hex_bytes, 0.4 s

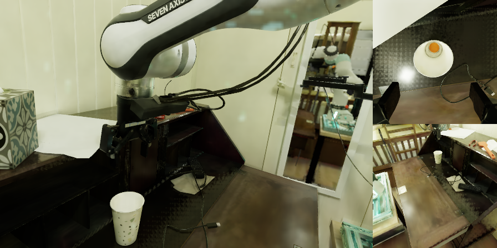R -114 265 522, -3 100 2, 62 0 79, 88. Camera 495, 3 28 96, 99 -10 0

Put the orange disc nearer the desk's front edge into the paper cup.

done
